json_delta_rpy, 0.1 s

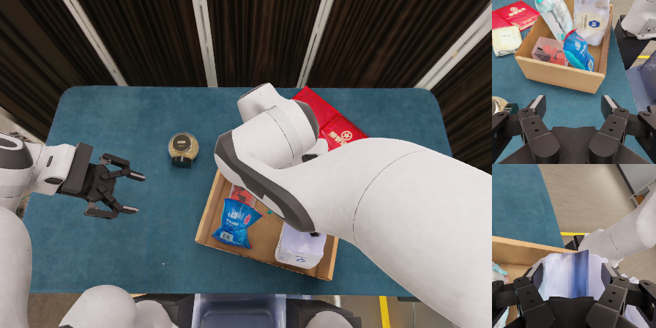R 281 -172 222, -62 -50 -61, -78 27 57, 69. L 316 251 241, -2 -71 -70, -100 -1 5, 68. Camera 161 -11 872, 36 1 -93, 6 -100 1

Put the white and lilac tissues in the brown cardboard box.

{"right": {"position": {"x": -0.1, "y": -0.1, "z": 1.9}, "rotation": {"roll": 0.1, "pitch": 0.0, "yaw": -0.1}, "grip": 0.99}}
